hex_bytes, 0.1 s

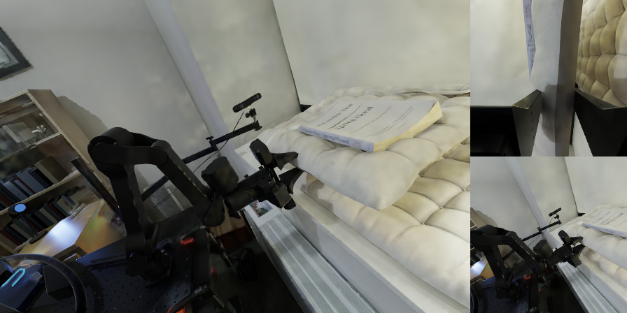R 61 253 399, 97 -9 23, 9 100 1, 30. Camera 411, -17 42 89, 92 38 0

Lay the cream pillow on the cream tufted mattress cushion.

8528178057F78397FFFFF
